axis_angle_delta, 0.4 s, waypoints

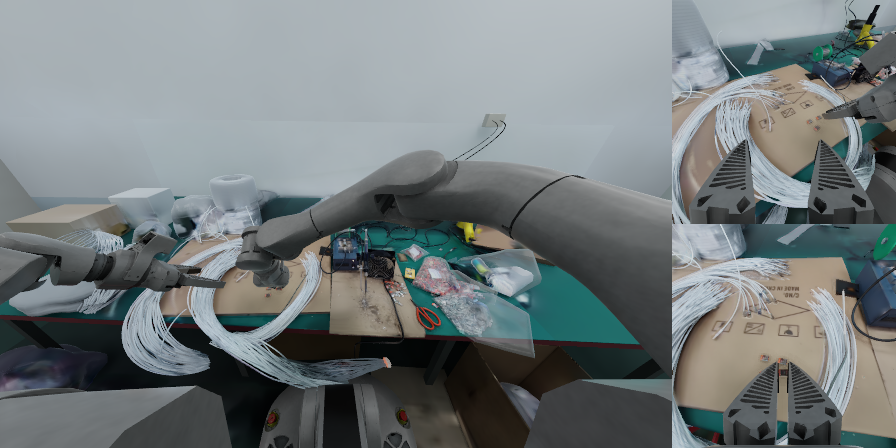R 378 220 60, 50 10 -86, 11 -99 -5, 16. L 333 420 144, 61 -36 -71, -50 -87 0, 119. Base. Camera -129 24 586, 88 -2 -47, -2 -100 1

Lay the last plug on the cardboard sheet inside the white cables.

right position: -0.2 0.4 -1.7; rotation: -0.95 -0.17 0.27 0.2; gripper: 1.2
left position: 0.0 0.0 0.0
base: 0.0 0.0 0.0
